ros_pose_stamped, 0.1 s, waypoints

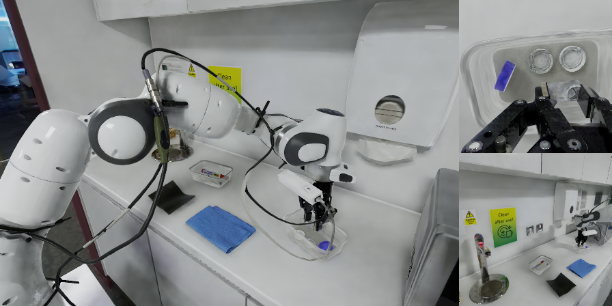R 642 -292 52, -3 0 -100, 34 94 -1, 37. Camera 46 -538 574, 65 63 -43, 69 -72 -2
pose: {position: {x: 0.6417, y: -0.2924, z: 0.0523}, orientation: {x: -0.172, y: -0.985, z: 0.003, w: 0.014}}
gripper: {position: 0.0373}

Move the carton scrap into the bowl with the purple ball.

pose: {position: {x: 0.6473, y: -0.2953, z: 0.0223}, orientation: {x: -0.163, y: -0.987, z: -0.001, w: 0.003}}
gripper: {position: 0.0000}
